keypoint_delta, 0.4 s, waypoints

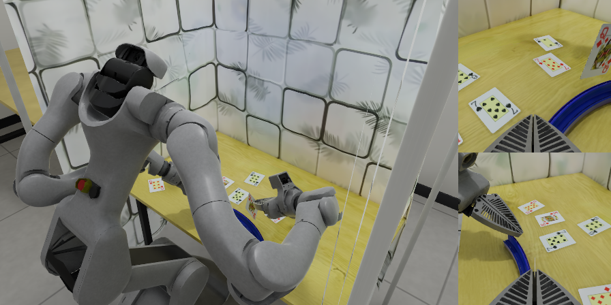R 93 803 869, -45 60 66, 84 4 54, 1. L -30 871 980, 79 61 10, 13 1 -99, 0. Camera 945, 0 56 83, 100 0 0

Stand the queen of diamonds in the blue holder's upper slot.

R497507490505503501498502497 L500500498500501496499501505
